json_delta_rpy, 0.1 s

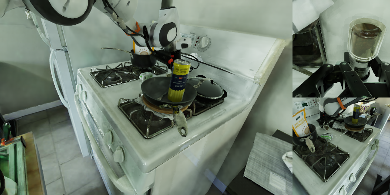R 832 97 26, 34 -4 -94, 12 99 0, 39. Camera 227 -390 341, 53 66 -53, 79 -61 4

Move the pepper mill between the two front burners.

{"arm": {"position": {"x": -12.8, "y": 4.8, "z": 12.6}, "rotation": {"roll": -0.1, "pitch": -0.1, "yaw": -0.6}, "grip": 0.00}}
